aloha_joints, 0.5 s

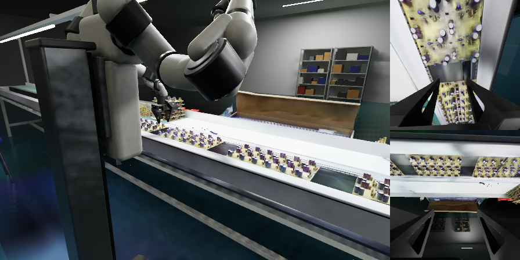R joints 47 77 108 -142 22 -68 -91, 274 -245 313, 54 1 -84, -2 100 0, 89. L joints -50 64 -70 -114 -13 33 -60, 389 225 57, 1 0 -100, -99 14 -1, 54. Camera -376 -634 334, 74 62 -28, 64 -77 0
[-0.868, 1.114, -1.219, -1.991, -0.220, 0.583, -1.040, 0.60, 0.813, 1.350, 1.881, -2.486, 0.379, -1.182, -1.596, 0.99]

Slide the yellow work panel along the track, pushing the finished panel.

[-0.836, 1.099, -1.218, -1.967, -0.236, 0.573, -1.025, 0.11, 0.813, 1.350, 1.881, -2.486, 0.379, -1.182, -1.596, 0.99]
